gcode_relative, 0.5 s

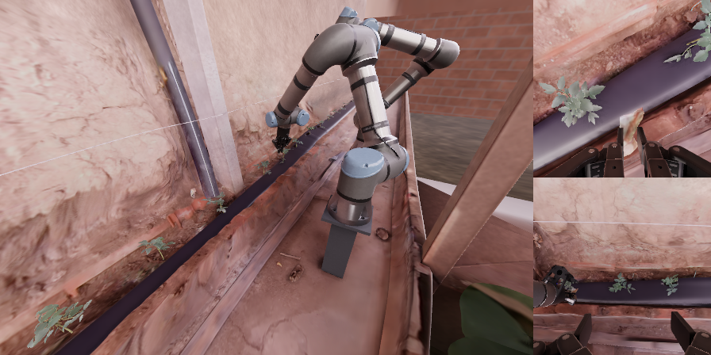R 371 -371 620, 47 -1 -88, -1 -100 1, 88. L 469 -135 193, 15 -9 -98, -52 -85 0, 19. Camera 6 959 690, 39 -77 -50, -89 -46 0

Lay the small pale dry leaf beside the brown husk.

T1 G91 G1 X0.0 Y0.0 Z0.0 A0.0 B0.0 C0.0 S87.6
T2 G91 G1 X-119.1 Y84.4 Z41.4 A1.5 B4.9 C15.4 S0.3
